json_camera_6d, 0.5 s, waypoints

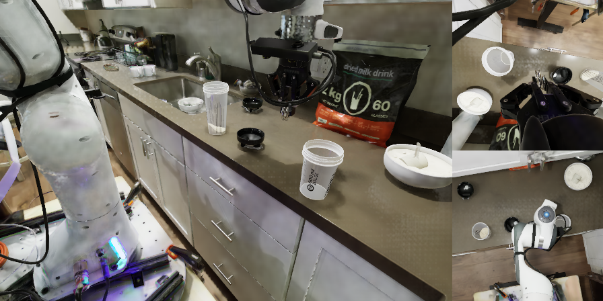R 163 -109 615, 1 84 54, -75 -35 56, 21. Camera 410, 0 -86 -51
{"arm": {"position": [0.163, -0.109, 0.615], "rotation": [-0.657, 0.412, -0.632, -0.754, -0.348, 0.557], "gripper": 0.021}}

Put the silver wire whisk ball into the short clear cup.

{"arm": {"position": [0.208, -0.078, 0.561], "rotation": [-0.653, 0.388, -0.650, -0.757, -0.332, 0.562], "gripper": 0.000}}
